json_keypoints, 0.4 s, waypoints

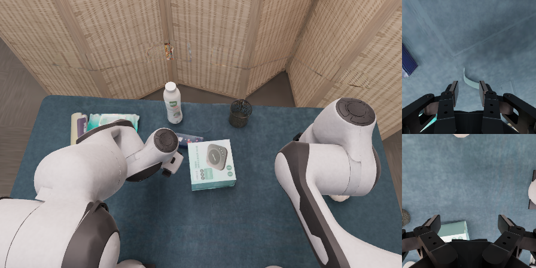R 332 -250 301, 0 0 -100, -100 1 0, 85. L 409 218 78, 14 31 -94, -92 40 -1, 32. Camera 75 24 1047, 43 0 -90, 4 -100 2
{"right": {"points": [332.0, -250.4, 421.2, 384.2, -250.5, 301.1, 279.2, -249.4, 301.4]}, "left": {"points": [391.9, 181.1, 191.3, 384.9, 228.2, 78.2, 432.4, 207.4, 78.5]}}

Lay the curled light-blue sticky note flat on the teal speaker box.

{"left": {"points": [400.9, 176.1, 172.4, 394.0, 223.5, 59.3, 441.7, 202.6, 59.6]}}
